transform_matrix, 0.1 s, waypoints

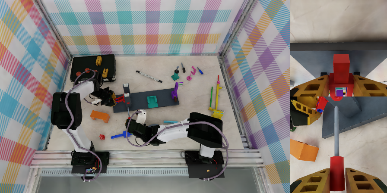R 188 94 71, 65 52 -56, 11 -79 -60, 16. L 333 196 49, 7 -51 -86, 99 13 0, 26. Camera -163 1 960, 50 1 -87, -1 -100 -1
right matrix: 0.755 0.108 0.647 0.188 -0.330 -0.789 0.518 0.094 0.566 -0.604 -0.560 0.071; gripper: 0.016
left matrix: -0.107 0.992 0.068 0.333 0.850 0.127 -0.511 0.196 -0.516 0.004 -0.857 0.049; gripper: 0.026

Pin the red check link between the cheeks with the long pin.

right matrix: 0.753 0.108 0.649 0.188 -0.326 -0.796 0.510 0.094 0.572 -0.595 -0.564 0.070; gripper: 0.000
left matrix: -0.099 0.993 0.063 0.334 0.849 0.117 -0.516 0.193 -0.520 0.002 -0.854 0.049; gripper: 0.000
